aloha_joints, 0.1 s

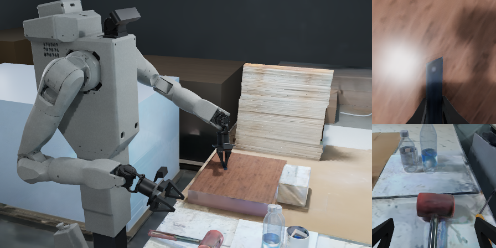R joints 31 -3 -2 127 -4 -25 1, 448 -236 176, 94 2 -33, 2 -100 -2, 89. L joints 1 60 -23 -104 1 43 55, 459 342 75, 14 -27 -95, -88 -47 0, 17. Torso joints -100. Base. Camera 935 -1400 935, -34 88 -34, 93 36 0
[0.009, 1.039, -0.402, -1.818, 0.021, 0.754, 0.960, 0.19, 0.538, -0.054, -0.039, 2.209, -0.078, -0.440, 0.018, 0.99, -0.100, 0.000, 0.000, 0.000]

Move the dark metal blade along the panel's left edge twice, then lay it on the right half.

[0.006, 1.052, -0.392, -1.838, 0.039, 0.740, 0.977, 0.16, 0.538, -0.054, -0.039, 2.209, -0.078, -0.440, 0.018, 0.99, -0.100, 0.000, 0.000, -0.001]
